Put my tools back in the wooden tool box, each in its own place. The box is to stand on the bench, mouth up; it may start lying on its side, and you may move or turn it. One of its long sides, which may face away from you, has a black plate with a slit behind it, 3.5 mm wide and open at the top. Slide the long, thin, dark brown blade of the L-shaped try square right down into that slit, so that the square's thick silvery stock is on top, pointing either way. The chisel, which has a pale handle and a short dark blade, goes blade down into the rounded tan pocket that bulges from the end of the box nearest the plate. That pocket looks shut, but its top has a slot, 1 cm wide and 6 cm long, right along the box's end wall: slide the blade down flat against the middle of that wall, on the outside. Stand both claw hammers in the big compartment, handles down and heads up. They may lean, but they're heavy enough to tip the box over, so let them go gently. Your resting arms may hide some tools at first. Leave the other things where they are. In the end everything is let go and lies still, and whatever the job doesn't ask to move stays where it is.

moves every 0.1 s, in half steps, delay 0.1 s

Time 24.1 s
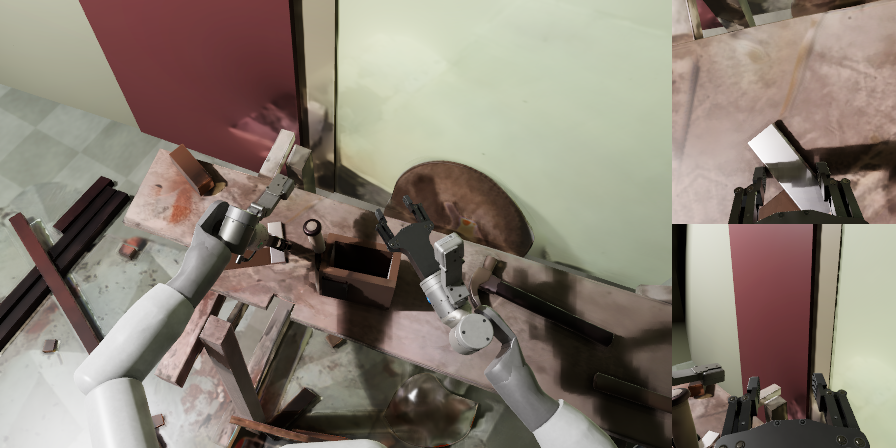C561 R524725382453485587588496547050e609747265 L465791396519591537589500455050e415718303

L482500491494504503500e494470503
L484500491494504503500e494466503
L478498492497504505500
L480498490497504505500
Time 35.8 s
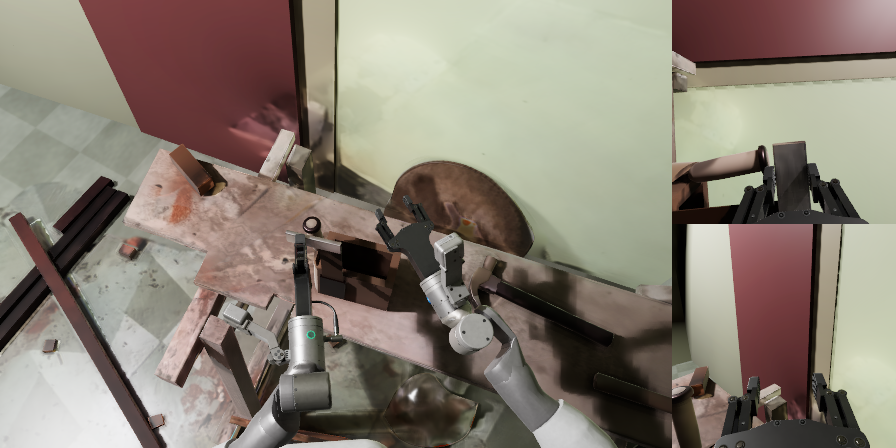C561 R524725382453485587588496547051e609746265 L482729366493500600496400500032e434774260

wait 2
R526502487495498493500 L508518501501500504490
R550506474490496488500 L512540500501500508490
R565510468488496482500 L510558498499500506490
R564518464486494478500 L502564500
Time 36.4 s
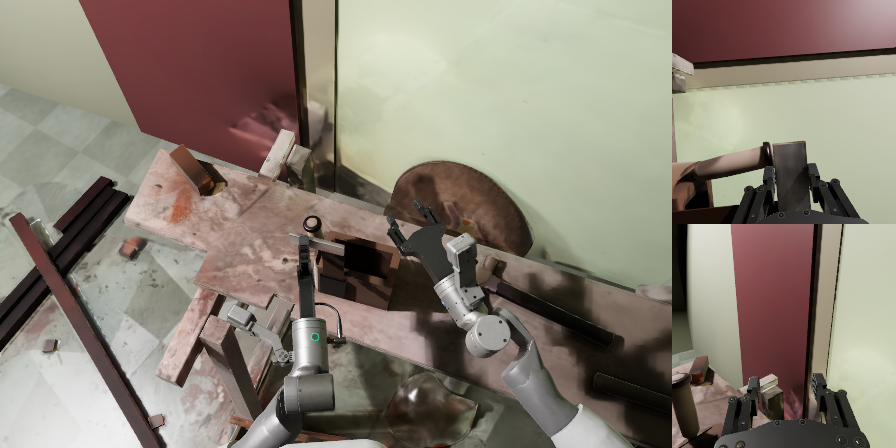C561 R530725379450492586587493549051e615739261 L484732367493498600499400498032e433774258

R559518467486494478500 L500558500
R559516469486494480500 L498556500
R561520466487494482500 L498556498e503508463
R565520466488496482500 L498558498e507510460
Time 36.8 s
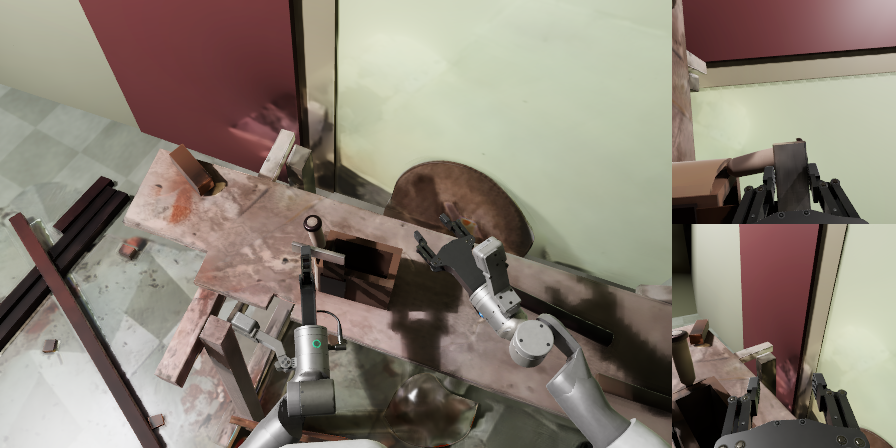C561 R542728373446507584583488554051e625720252 L484742367493497600500400497032e431775254

R540518476492498487500 L498540498
R540520476492496487500 L498524500
R551522468490494488500 L500516500
R567530465488496482500e473354487 L498520500
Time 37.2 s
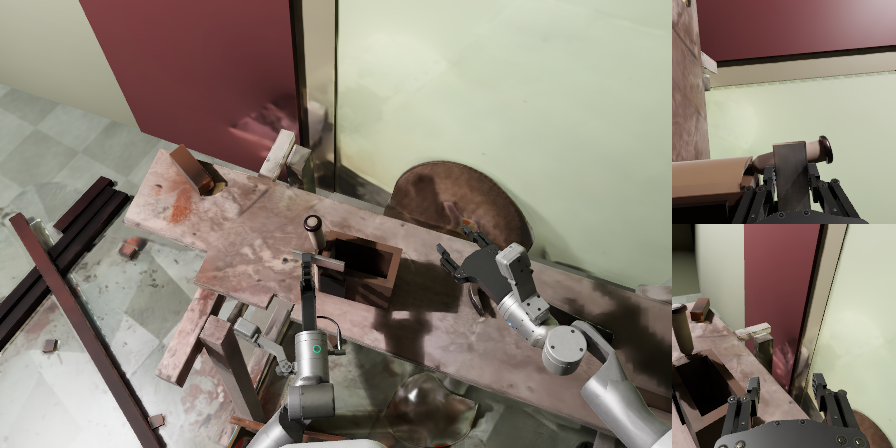C561 R552730367444516581580484558051e627696247 L484749367493498600500400498032e432776249

R547524477492500487500e482422489 L498516500
R547518479494500489500 L498508500500500500531e508504486
R554518472492496489500 L498504500500500500530e508502488
R569520467489498486500 L498504498498500500526
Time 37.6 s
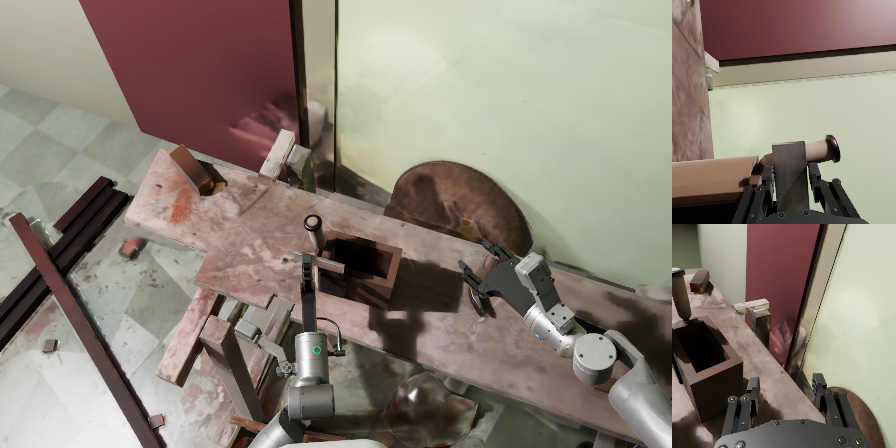C561 R561734361444525579577481561051e624678244 L484751367494498600500400498043e432777248

R547512479494500491500e496490470 L498504498498500500509
R545512479494498491500e502504467 L498504500
R552512474493496493500 L498504500
R570516471492498487500
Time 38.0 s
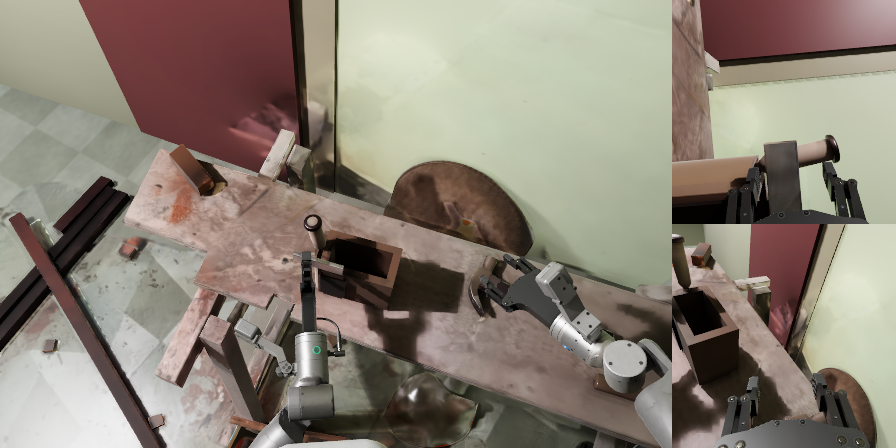C561 R571737356444534576574479564051e621673239 L484751367494498600500400498061e433777247

R547512481494500491500
R545512479495500493500e503510471
R553516470494498491500e504514467
R568514471494498491500
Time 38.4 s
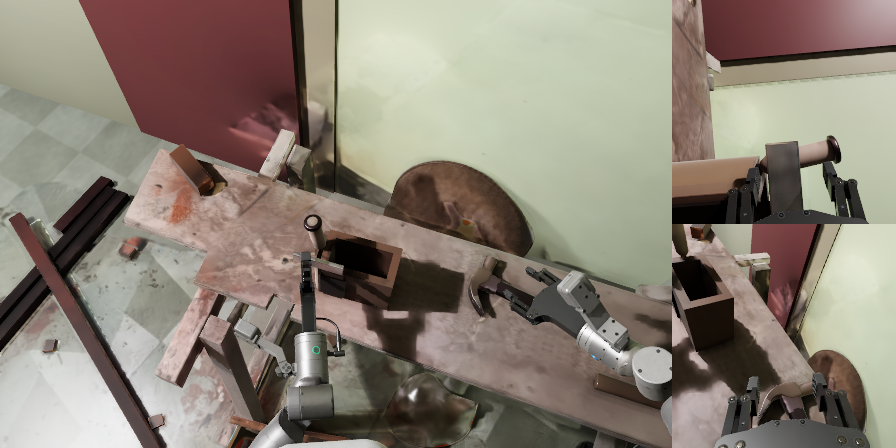C561 R582741350445541573571478566051e620670235 L484751367494499600500400499061e433777247

R543508482497498492500
R545512481494500491500
R554516472492498491500e502512477
R569520467492498489500e503518473
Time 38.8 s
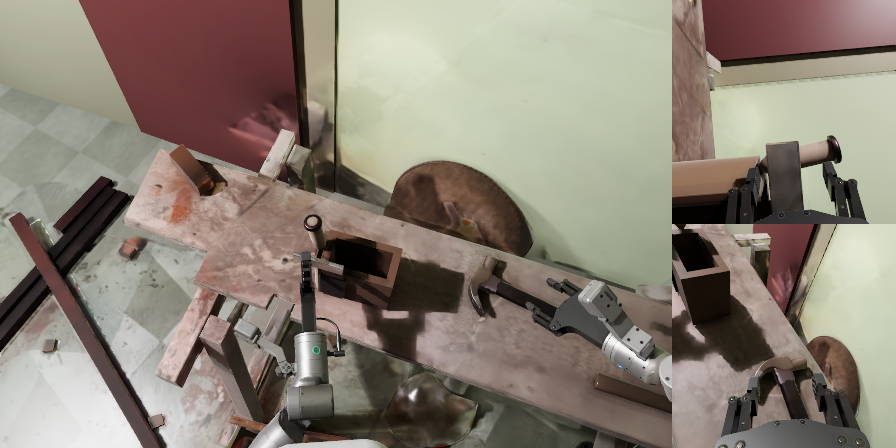C561 R592743345447548570569476569051e619669232 L484751367494499600500400499061e433777247

R543510482497500494500
R543510482497498492500 L499502484
R553516470492496491500 L496502470
R569520467492498489500e503512485 L497504464
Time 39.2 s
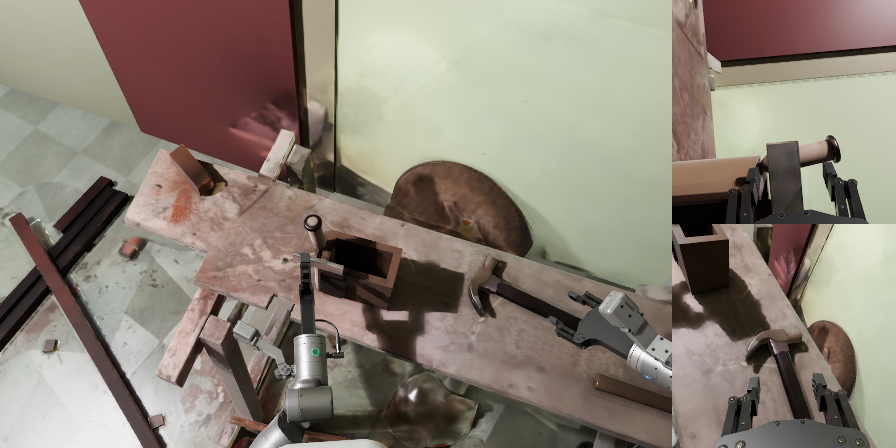C561 R601746340448553567566475571051e619671228 L484751365494499600500400499061e432777246

R545518477495500493500e505520483 L500504476e503502471
R543512482497500492500 L482496489e498500476
R552516472492496491500 L463488499
R565520468492498489500 L451482501
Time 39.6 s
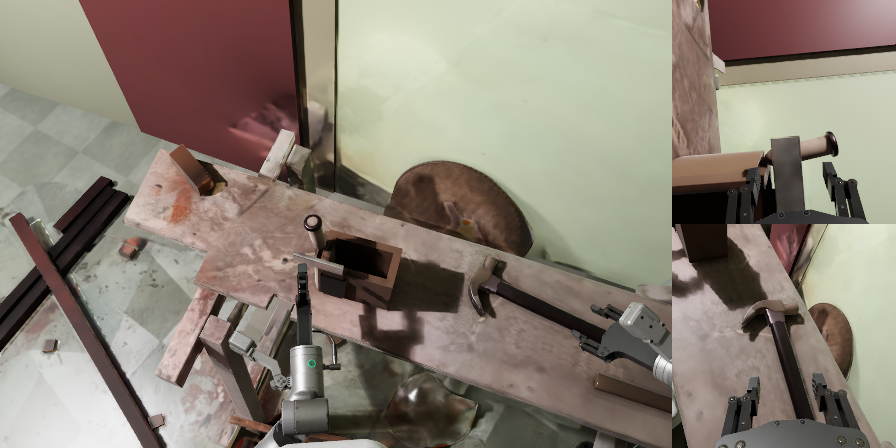C561 R612749335450559563563474573051e620673226 L481751361494499600500400499061e431777241

R543516480495500493500e505514493 L469490500
R542518476493498493500e507520493 L469492500502498500500
R552516474492496491500 L463492499500496500500
R566518470492498489500 L451488499
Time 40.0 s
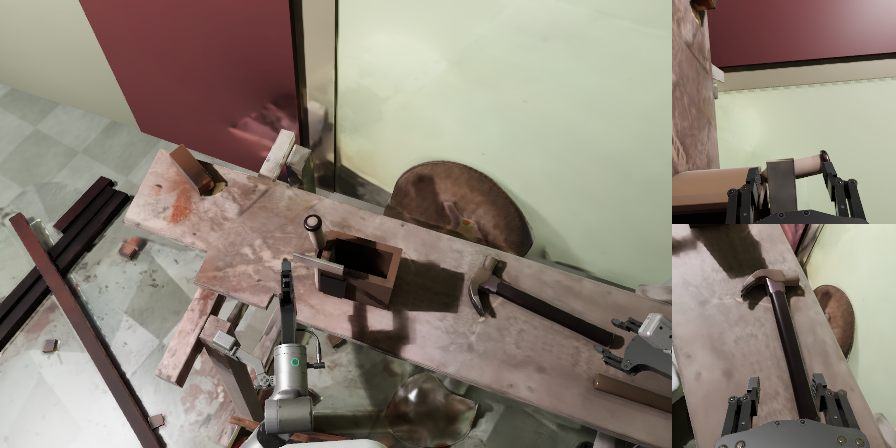C561 R622752329453566559560474576051e620675226 L474750361493499600500400499061e426776239

R541514480495498493500 L469492500
R542518476495498493500 L461500497502494500500
R551522470492496491500e508518501 L446508496502492500500
R566524463490498490500e509520502 L432512496500490500500
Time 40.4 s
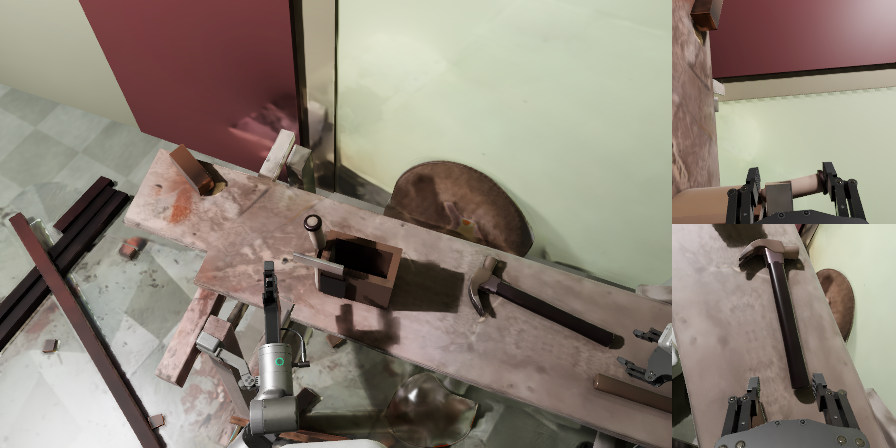C561 R632755324456571555556474579051e621676227 L466749361490499600500400499061e422775237

R541512482495500495500 L455506498500494502500e492496477
R541514480495498493500 L482500499e504500487
R552520472492496489500
R565522466492498487500
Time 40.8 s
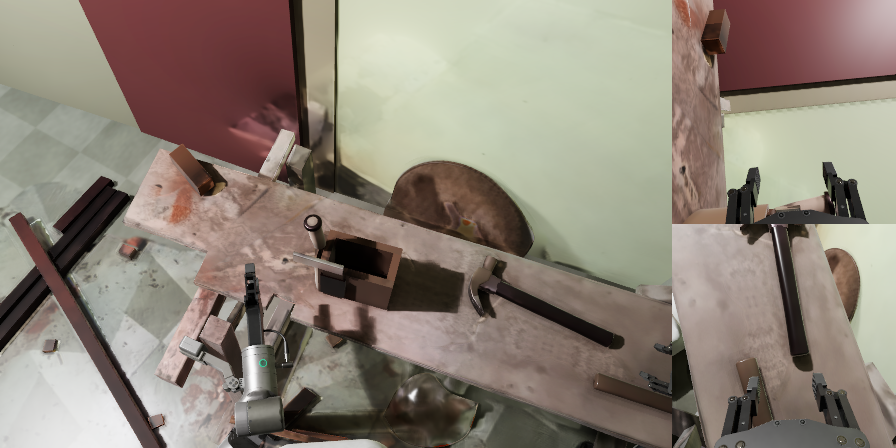C561 R642758319460576551553474581051e622679228 L458751360487499599501400499061e419774233

R541516478495498493500
R540518476492498491500 L502496500
R551524470490496488500
R565522466490496488500
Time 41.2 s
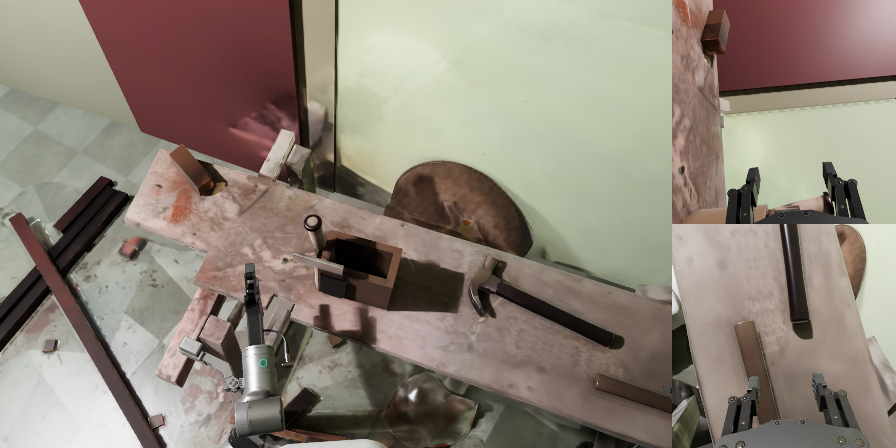C561 R652761313465581546550474583051e624681230 L458750360487499599501400499061e420774233

R541514480493498493500
R541516480492498491500
R552520474490494488500
R563524468489494484500
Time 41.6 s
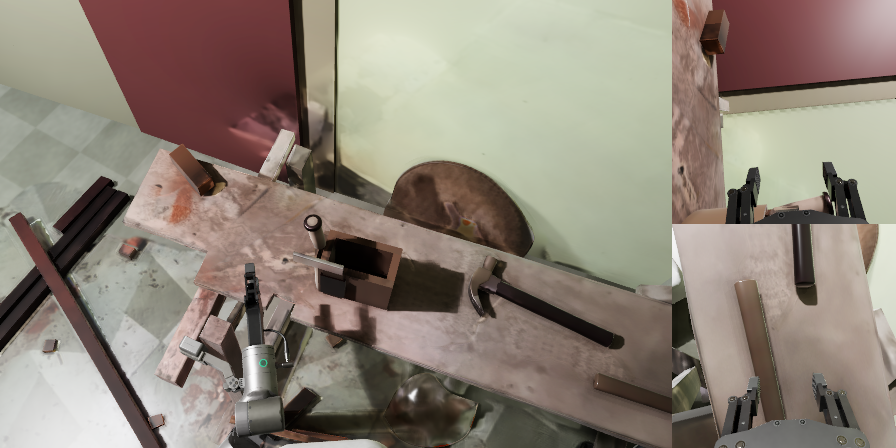C561 R662764308470586540545476586051e625683233 L458750360487499599501400499061e420774233

R541514482494498489500
R539516481492498489500
R550520474487496486500
R552520472487494484500e504510530
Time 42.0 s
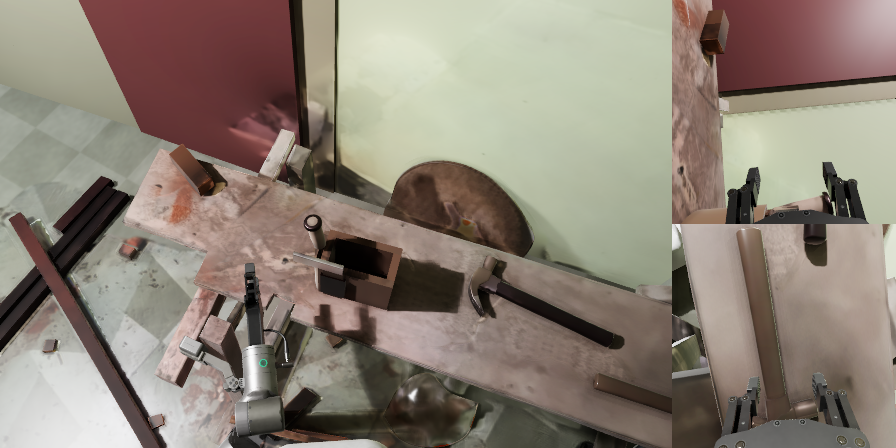C561 R673768302477592533541478589051e626686236 L458750360487498599501400499061e420774233

R538514483492496489500e502504524
R531516482492498491500
R526518485493498493500
R522514488495498493500
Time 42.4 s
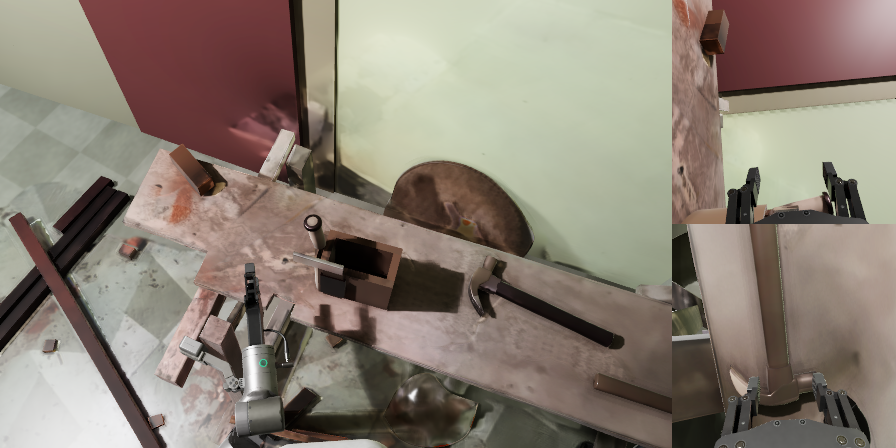C561 R681771298484595527537480591051e627688240 L458750360487498599501400499061e420774233

R517512491495498495500
R515508493
R511508496497498496500
R513508494e500500510
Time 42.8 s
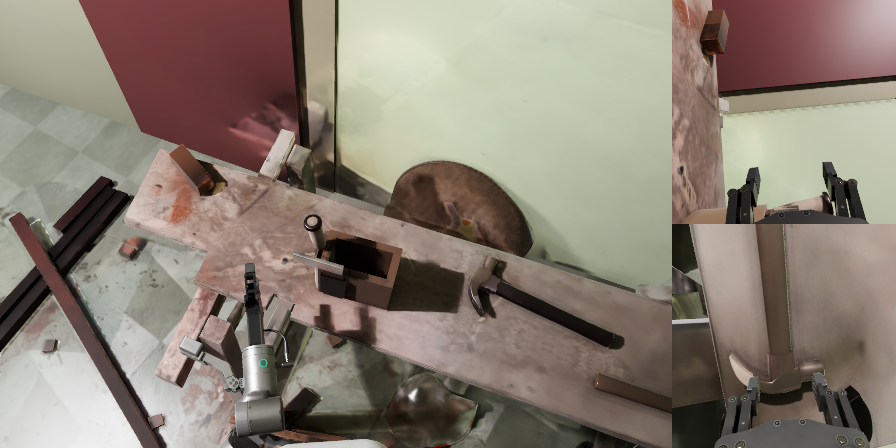C561 R684772296487596524535482592051e627691242 L459750360487498599501400499061e420774233

R511508494497498496500
R514510489495500497500
R506508497
R502504500
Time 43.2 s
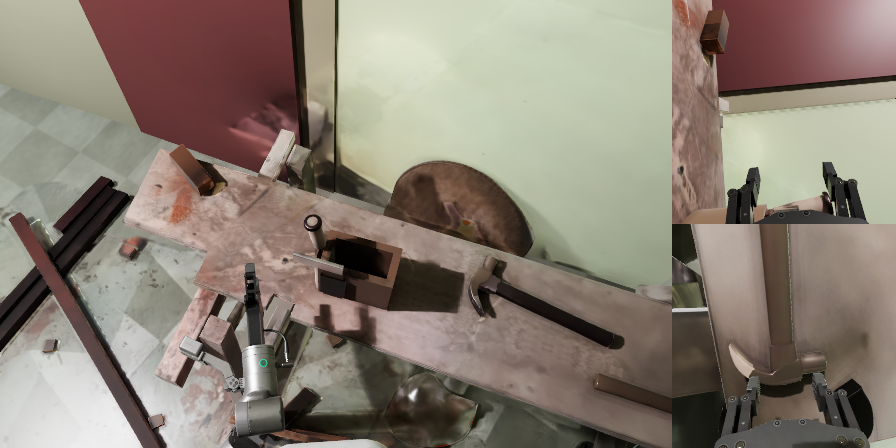C561 R687773295489597523534482592051e627691243 L459750360487498599501400499061e420774233

hold
hold
R498504498
R498504498
hold
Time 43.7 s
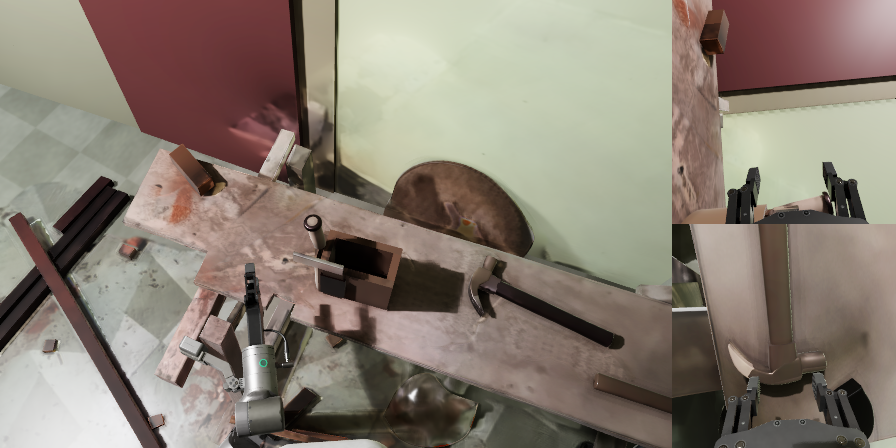C561 R687774295489597523534482592051e627692244 L459750360487498599501400499061e420774233

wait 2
R495530505
R492552510
R487552506
R491540506
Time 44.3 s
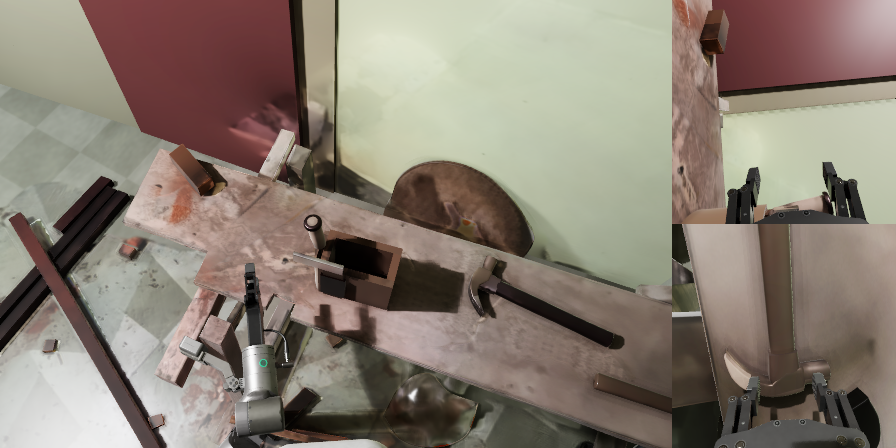C561 R686780297489597523534482592051e628694244 L459750360487498599501400499061e420774233

R495536505
R495534507
R497528505
R497520507
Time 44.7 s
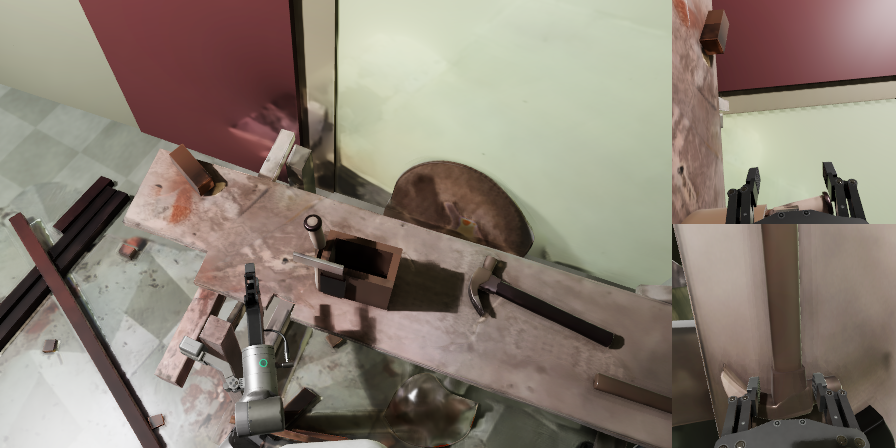C561 R684787298489597522534483593051e628697245 L459750360487498599501400499061e420774233

R499514504
R498512502
R501512504
R501512506
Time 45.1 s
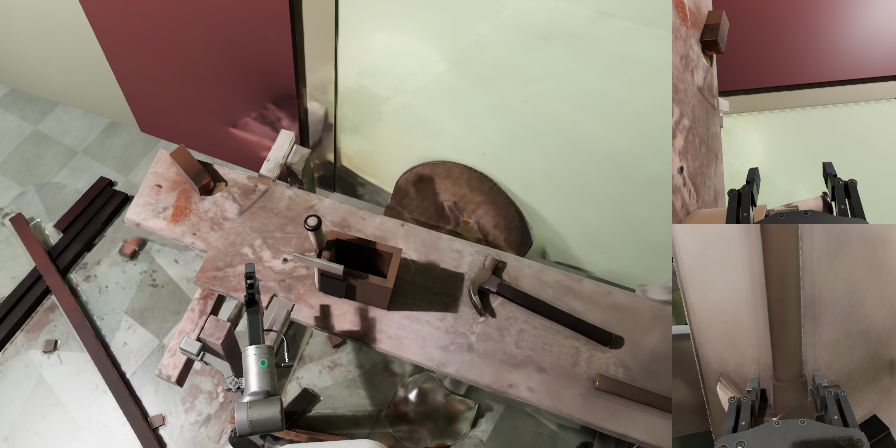C561 R684790298489597522534483593051e628699246 L459750360487498599501400499061e420774233

R499514506
R499508506
R499504504
R499504504
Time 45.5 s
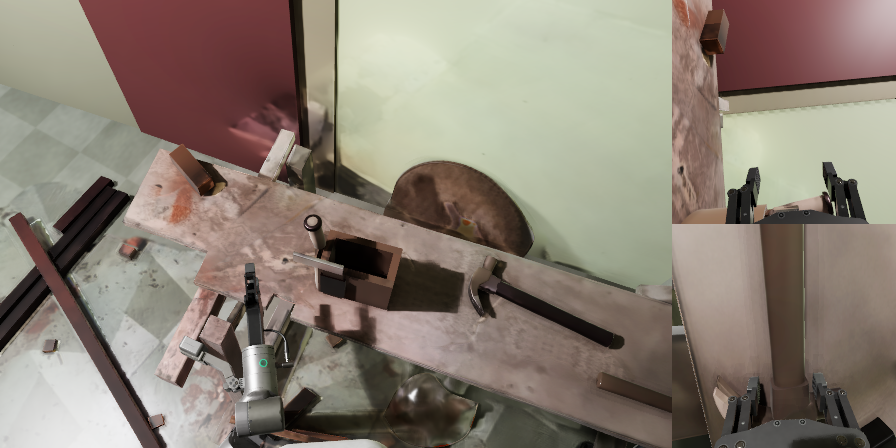C561 R684791298489597522534483593051e628700246 L459750360487498599501400499061e420774233

R497504505
R497504505
R497504505
R496504503
R496504503
R496504503
R496502503
R496502503
R496504503
R496504503
R496502503
R496502503500498500493
R496504503500498500493
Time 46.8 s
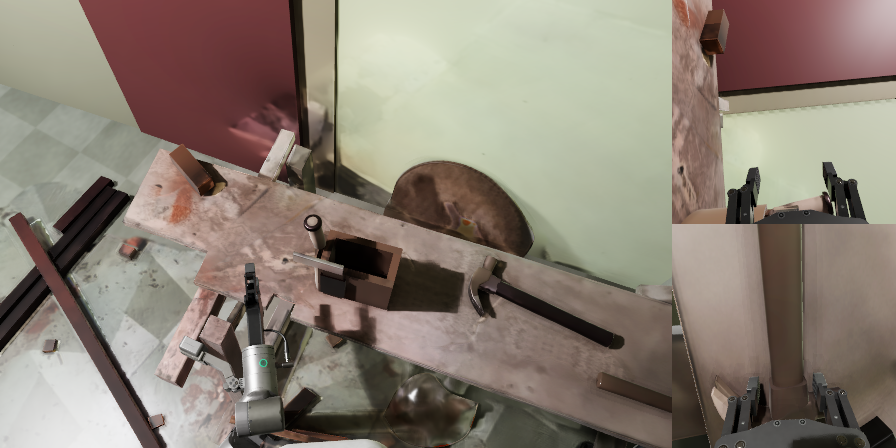C561 R685792299489597522534483592050e628701246 L459750360487498599501400499061e420774233

R496502503500500500494
R496502503
R496502501
R504498497
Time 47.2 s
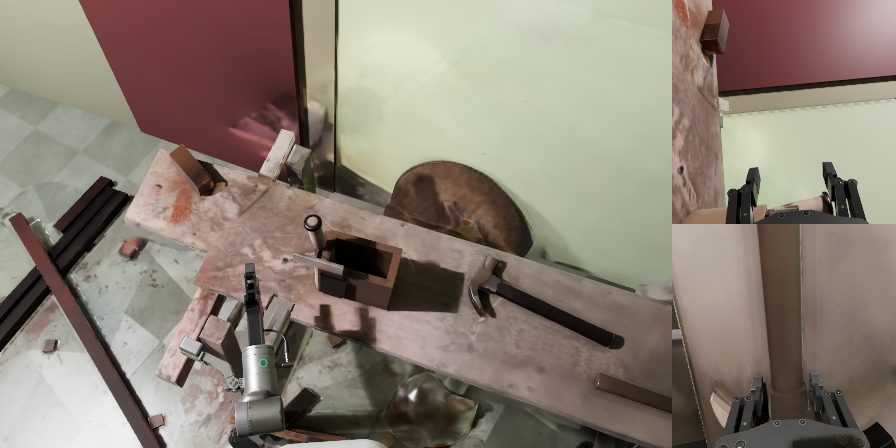C561 R684792299489597522533483593044e628701246 L459750360487498599501400499061e420774233

R504498497
R504498497500500500460
R502498498500500500460
R500498500500500500465
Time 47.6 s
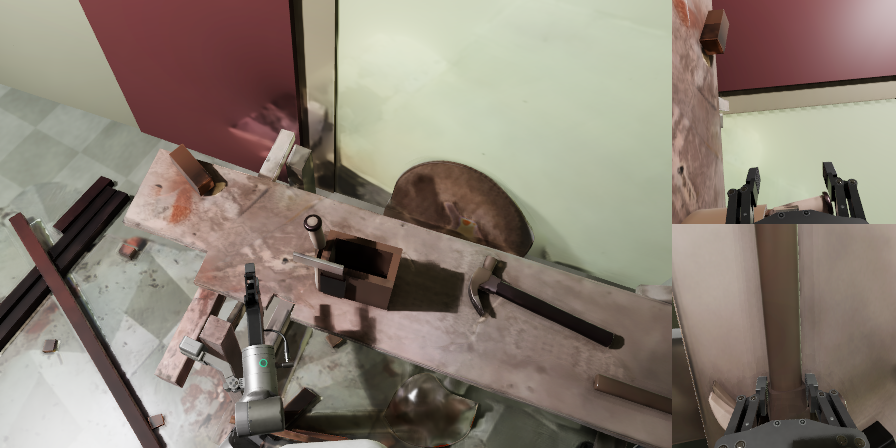C561 R684792299489597522534483593036e628701246 L459750360487498599501400499061e420774233

R500500502500500500465
R500500502500500500466
R496486509502496500490
R489472516502494498490
R480462532504488497490
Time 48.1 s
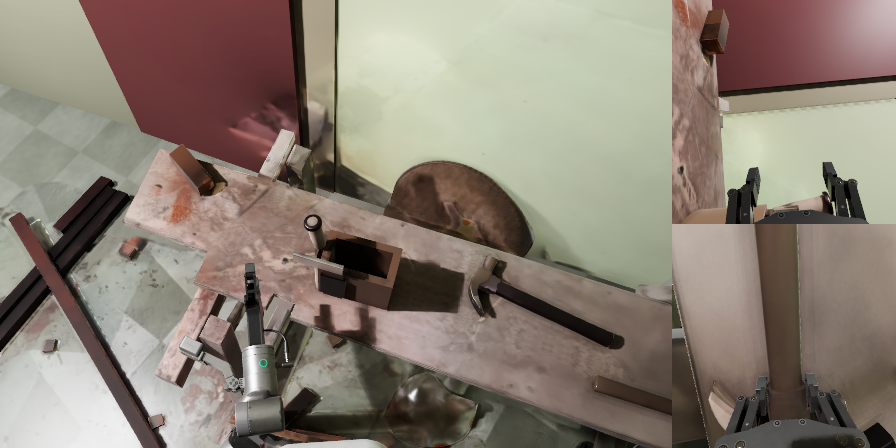C561 R683792299488597521532483593036e628700246 L459750360487498599501400499061e420774233

R474460546508484497490
R462462556510480498490
R458462559509476496490
R457462563509476496490
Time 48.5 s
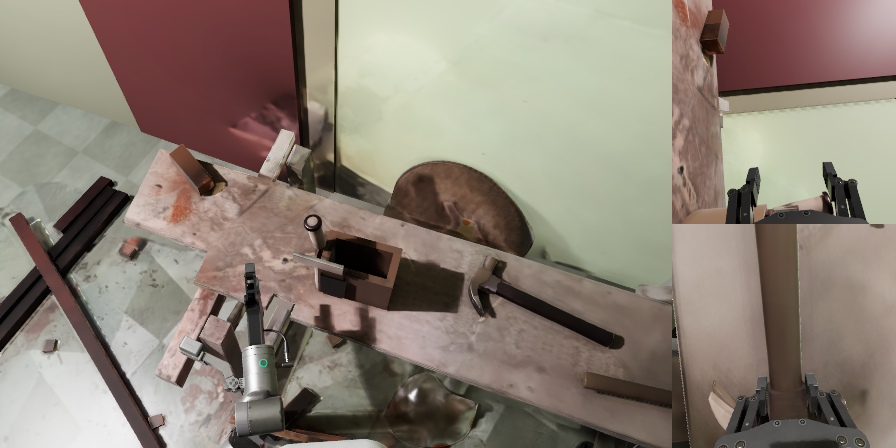C561 R677786307488597522520481596036e628695245 L459750360487498599501400499061e420774233

R472472546508484499490
R469472542508484499490
R462470546508480497490
R449462562512476498490
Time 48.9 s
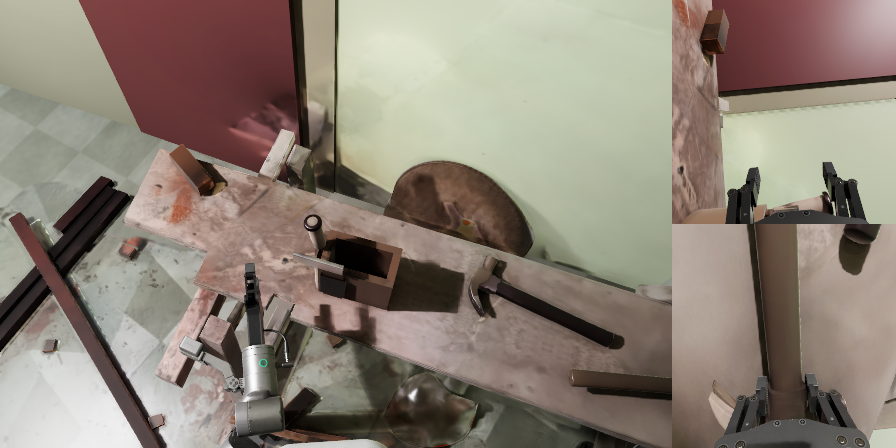C561 R670782314487596523507478597036e628694244 L459750360487498599501400499061e420774233

R470470544510486498490
R469470540510486498490
R462466546512482498490
R448458560516478497490
